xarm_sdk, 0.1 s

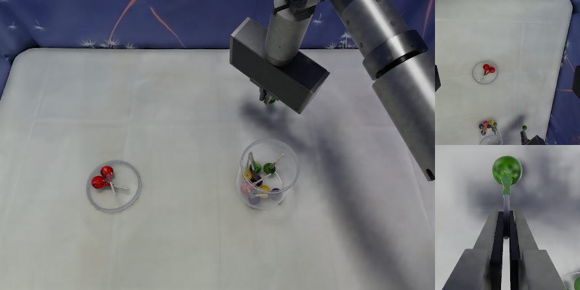R 638 -91 85, 19 -5 -98, -65 -75 -9, 3. L 456 384 415, 28 -2 -96, 96 0 28, 80. Camera 279 29 601, 45 -4 -89, -3 -100 3
right.set_servo_cartesian([637.7, -91.3, 84.7, -175.0, -10.3, -42.0])
right.set_gripper_position(33)
left.set_servo_cartesian([456.2, 384.1, 415.4, 163.7, 1.0, 90.0])
left.set_gripper_position(850)

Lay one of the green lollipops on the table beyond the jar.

right.set_servo_cartesian([643.5, -91.1, 56.9, -175.4, -11.2, -38.8])
right.set_gripper_position(20)
left.set_servo_cartesian([454.4, 384.2, 413.7, 163.7, 1.0, 89.9])
